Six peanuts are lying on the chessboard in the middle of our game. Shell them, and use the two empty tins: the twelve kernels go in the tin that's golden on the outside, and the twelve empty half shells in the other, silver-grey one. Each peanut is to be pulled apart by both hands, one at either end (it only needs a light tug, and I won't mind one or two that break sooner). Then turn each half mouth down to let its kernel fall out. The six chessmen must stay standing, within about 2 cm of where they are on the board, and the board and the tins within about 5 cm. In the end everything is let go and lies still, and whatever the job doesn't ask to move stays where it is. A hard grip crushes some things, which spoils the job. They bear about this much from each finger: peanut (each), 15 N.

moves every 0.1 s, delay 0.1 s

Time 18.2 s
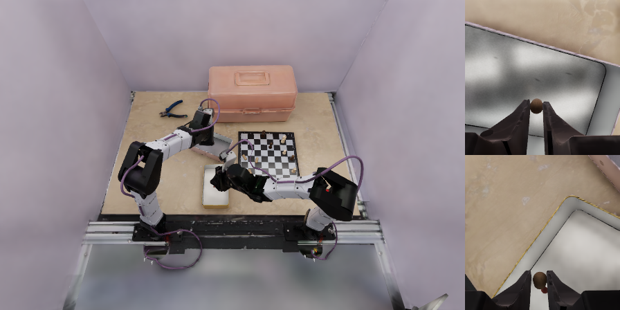C562 R484720338426546549565530570014 L480730391522579558598484486013

R495514494522478489500 L498507503
R496512495513486494500 L498505502
R495511494507490497500 L497506501
R496509494503493499500 L496507500
R496509493501494499500 L496507499
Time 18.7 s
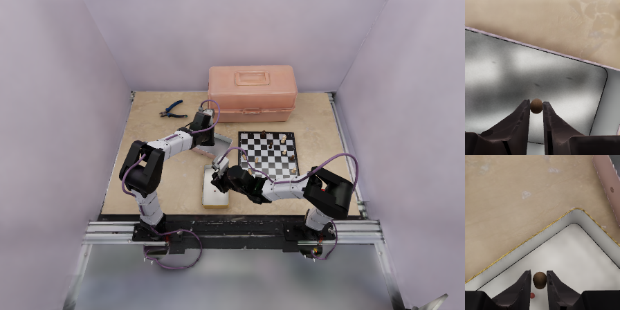C562 R483722339423544546555509583014 L480730392523577559597483485013

R497508493500495499500 L497506499
R497508493500496499500 L499505499
R497509493500496499500
R497509493499496499500
R498508494499497499500
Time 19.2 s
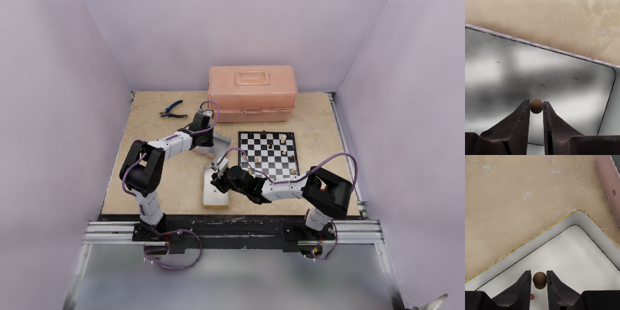C562 R483723338422544545553509584014 L479732392522578559598484485013

R499505495
R499501497
R498500498
R499500498
hold
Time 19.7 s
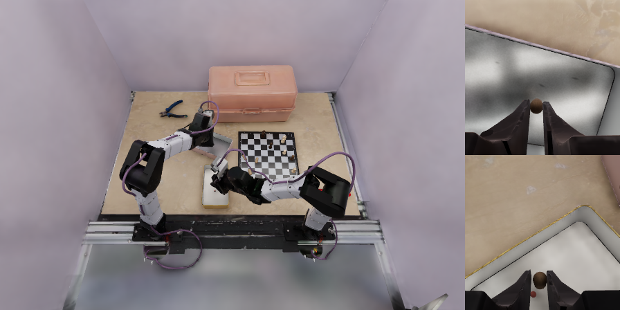C562 R483725338422544543552509585014 L479732392522578559597484484013

hold
hold
hold
hold
hold
L500500499499500500515
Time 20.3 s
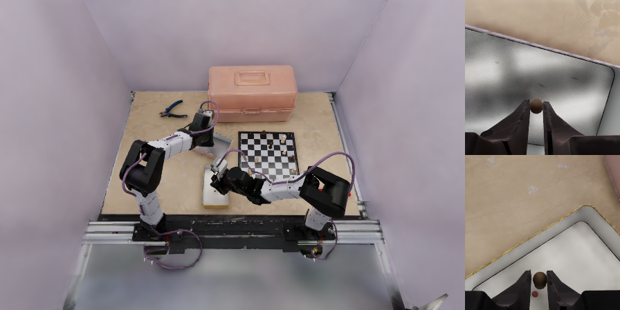C562 R483725337421544543552509585014 L479732392522578559597484484013

L500500499499500500515
L500500499499500500512
hold
hold
hold
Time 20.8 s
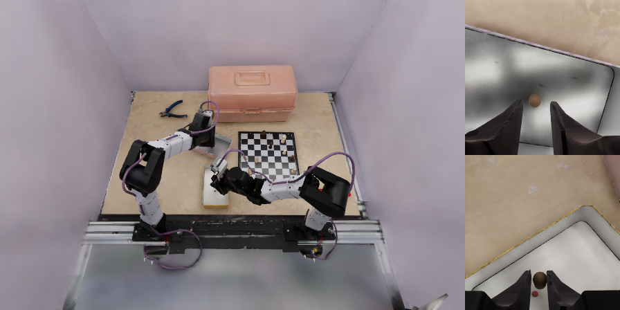C562 R483725337421545543552509585014 L479732392523578559597484484028

R500495500 L499492500
R500491500 L500485501
R500482500 L500469502
R500473500 L501452504
R498464502 L501439505503499499500
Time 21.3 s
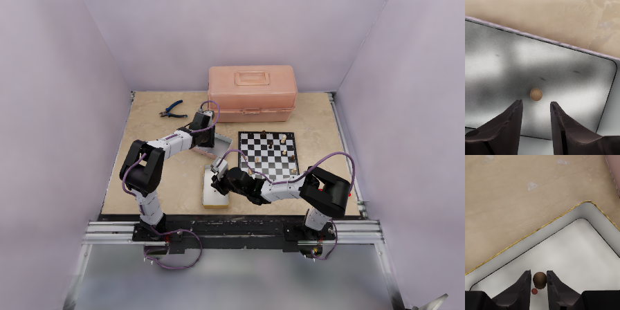C562 R484725336423547542552509585014 L479730391521580555598485484028

R495456504501500503500 L501431503504499498500
R494462517500503502500 L496434497505497497500
R497473528498505499500 L491443491505494495500
R500483551495510496500 L476461477507484489500
R502491568493514493500 L464474468509475483500
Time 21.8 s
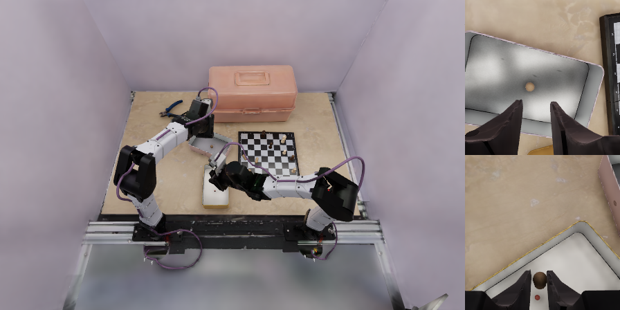C562 R482714342423545544554509584014 L478712391523577559597482487028

R504500581490517491500 L449484456512464476500
R506505583488518489500 L444482458518457471500
R506509579488517489500 L444479464522452467500
R507511575488517490500 L444478467525450466500
R508519561489515491500 L450480474523454469500
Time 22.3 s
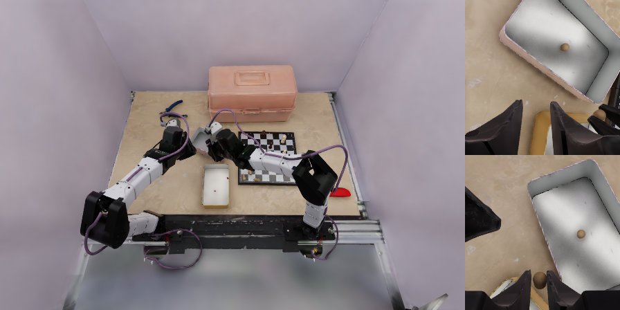C562 R480715375439556555572510569014 L456713367511565575585455527028

R510525549489513492500 L455484478520459472500
R511529529492509493500 L469487490515470479500
R510528516494507496500 L479491497510479486500
R509524508497505498500 L489494502506488492500
R507521508499504499500 L493496504504492496500
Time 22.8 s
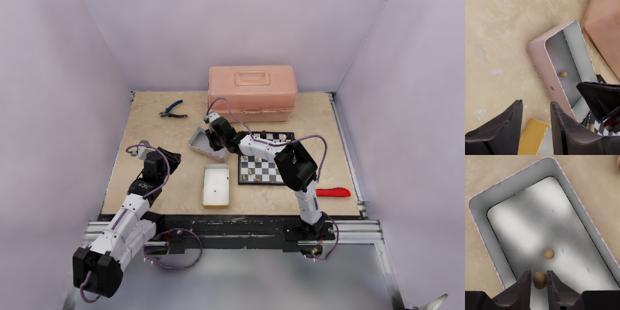C562 R481727385448566554578510562014 L445710360497551586559432543028

R506519508500504500500 L494496504504494498500
R506518508500504500500 L495496504503495499500
R506511508500504500500 L495496504503496499500
R505503509501504501500 L496496504503496499500
R505499509501504501514 L496497503503497499500
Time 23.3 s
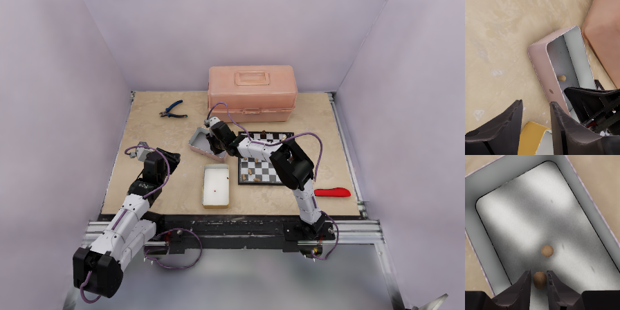C562 R481732385448567554578510562014 L444709360495551586557431544028

R505499509501504501513 L497498503502498500500
R506500508500504500510 L498499502
R507501507500504500500
R507501507500504500500
R506501506
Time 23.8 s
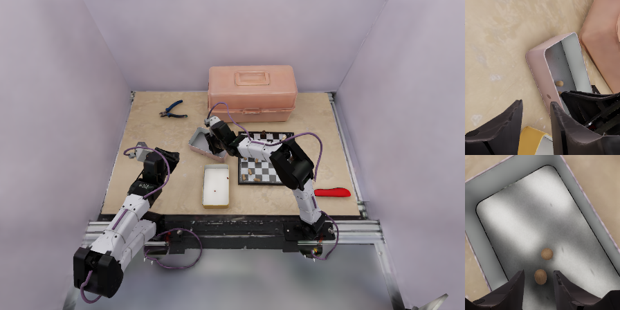C562 R481731386449566555579510561027 L444709361494549587556430544028

R504501504
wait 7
R499494499
R499487499
R499475499
R500462500
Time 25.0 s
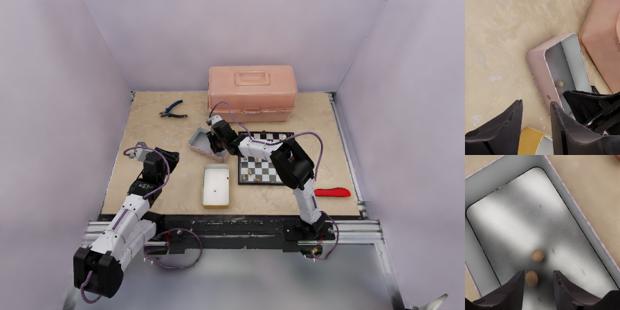C562 R483732387451567556580510559027 L444709361494549587556430544028

R499449501
R498438503
R507441498498500498500
R517448493493500495500
R537461485482501486500
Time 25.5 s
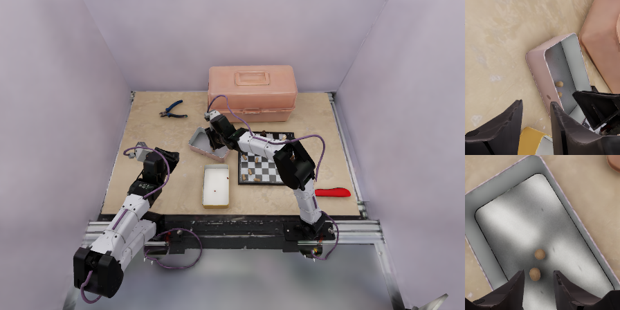C562 R482723387453570553581509559027 L444709361494549587556430544028

R556474478472502478500
R572489470463502471508
R581510461456502465508
R582535450452500463506
R579543443451499463500
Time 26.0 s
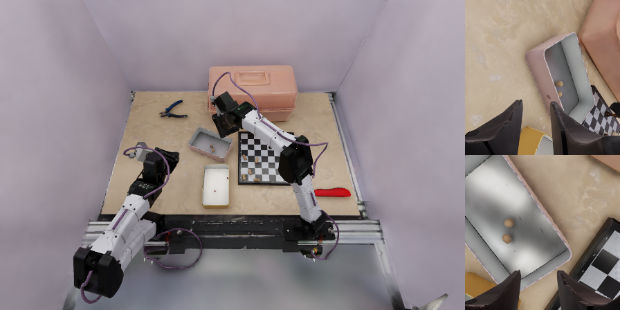C562 R501716389477592533587504550035 L444709361494549587556430543028

R561535447461497473500
R542519457473497483500
R525505468484497491500
R513500478490497496500
R509497483493497498500
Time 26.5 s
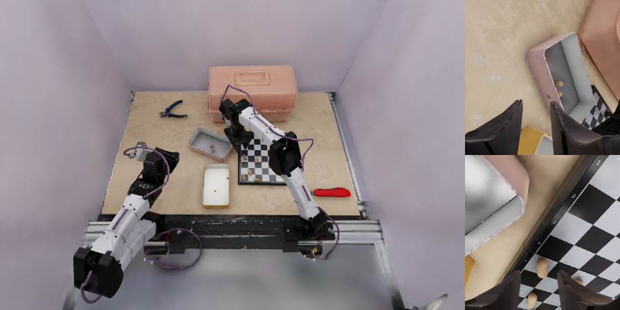C562 R515729379501600504587498549035 L444709361494549587556430544028

R507494486494497499500
R506492487495498499500
R505490489495498500500
R504490489496498500500
R504490489496498500500
R504490490496498500500
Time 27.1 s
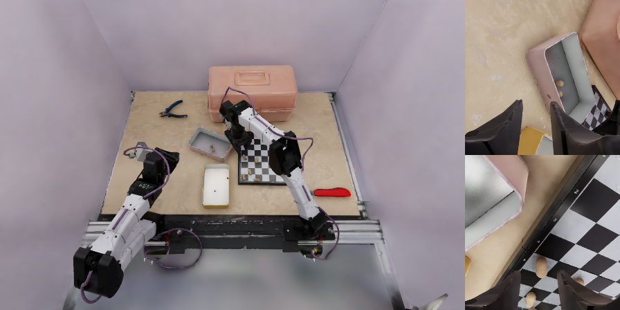C562 R516730378501600502587498550035 L444709361494549587556430544028

R504490491497499500500
R503491494
R501492498
R500492500
R500493501
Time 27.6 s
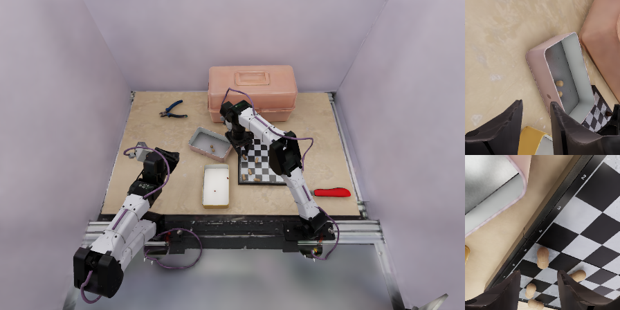C562 R517729375502600497586499551035 L444709361494549587556430544028

R499495502
R500498502
R500501501
R500503501
R500503501
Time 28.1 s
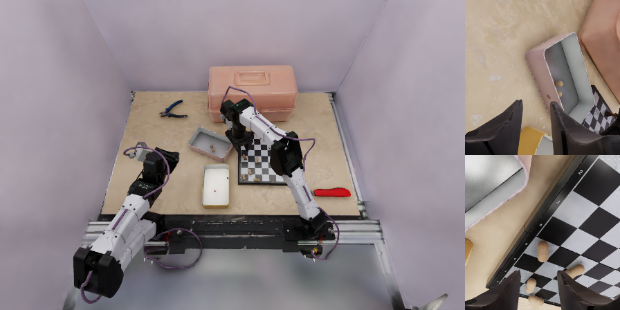C562 R517727375501600499586499551035 L444709361494549587556430544028

R500503501
R500503501
R500503501
R500503500
R500503500
R501503500
R501502500
R500502500
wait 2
R500504502
R499506504
R499511506499501500500
R498516508
R498521507500502500500
R497524507
R496524506
R497524504
R497520503
